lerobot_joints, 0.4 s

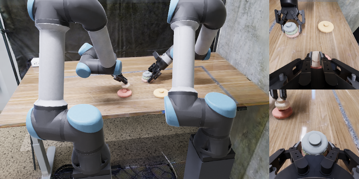R joints -194 -52 101 -125 -47 -110, 630 -99 20, 0 71 -71, 100 0 0, 73. L joints -197 -64 122 -163 -133 67, 509 63 81, -1 -71 -71, -100 0 1, 19. Camera -651 167 713, 85 -12 -51, -15 -99 -1
{"right_j1.pos": -194.4, "right_j2.pos": -52.1, "right_j3.pos": 101.0, "right_j4.pos": -125.0, "right_j5.pos": -46.9, "right_j6.pos": -110.0, "right_grip.pos": 86, "left_j1.pos": -196.6, "left_j2.pos": -63.9, "left_j3.pos": 121.6, "left_j4.pos": -163.2, "left_j5.pos": -132.8, "left_j6.pos": 67.0, "left_grip.pos": 23}

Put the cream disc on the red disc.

{"right_j1.pos": -194.4, "right_j2.pos": -52.1, "right_j3.pos": 101.0, "right_j4.pos": -125.0, "right_j5.pos": -46.9, "right_j6.pos": -110.0, "right_grip.pos": 85, "left_j1.pos": -195.1, "left_j2.pos": -65.6, "left_j3.pos": 126.0, "left_j4.pos": -164.8, "left_j5.pos": -133.2, "left_j6.pos": 69.0, "left_grip.pos": 0}
